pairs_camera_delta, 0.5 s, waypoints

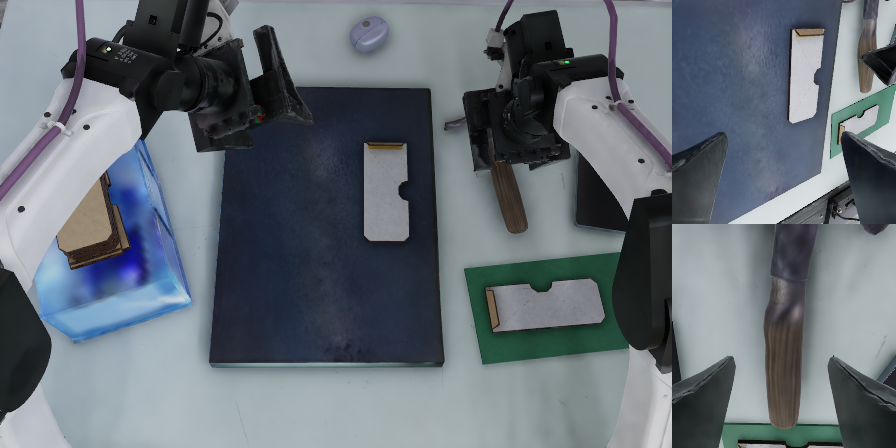R 231 -84 938, -4 8 100, 99 -12 5, 70. L -74 -118 815, 51 -7 86, 83 -24 -51, 84. Camera 880, 0 -39 -92

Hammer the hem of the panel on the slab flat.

R: position x=+1 y=+7 z=+25 rotation rx=+0.0 ry=-0.3 rz=-0.4 grip=+1 | L: rotation rx=-0.1 ry=+0.0 rz=+0.0 grip=+1
